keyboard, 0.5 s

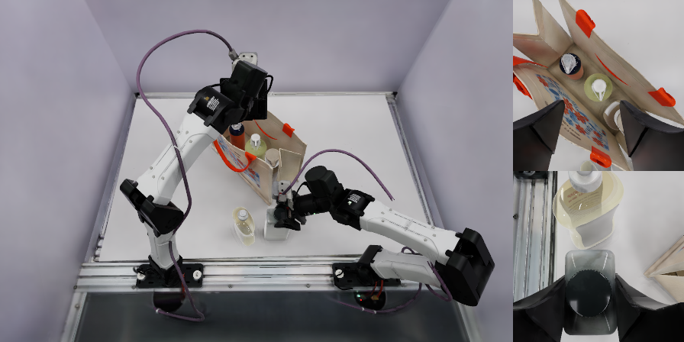R 61 811 307, -86 52 -1, 0 1 100, 46. L -26 610 550, 9 59 81, 100 -6 -7, 62. Camera 961, 0 87 50, 100 0 0

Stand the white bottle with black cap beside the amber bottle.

R> z28 L> x1
